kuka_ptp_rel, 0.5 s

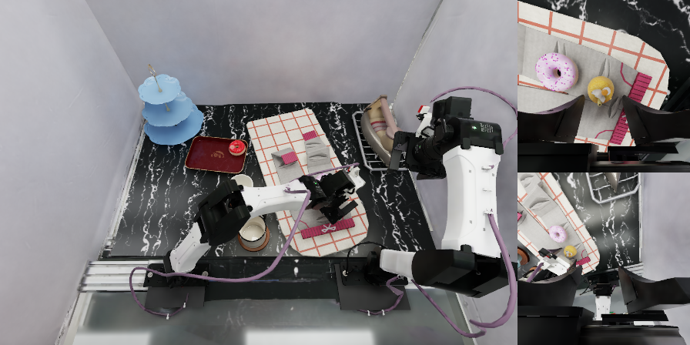R joints -13 74 87 -80 0 0, 231 -361 250, 39 -10 -91, -24 -97 0, 76. L joints -67 127 99 -27 -5 -6, 214 -189 55, 31 -51 -80, -86 -52 -1, 78. Camera -124 33 850, 51 2 -86, 0 -100 -3

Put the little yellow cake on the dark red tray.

R: GRIP(76.5)
L: PTP_REL {A1 -0.02, A2 1.15, A3 0.00, A4 0.65, A5 -0.30, A6 -0.02}
L: GRIP(77.9)
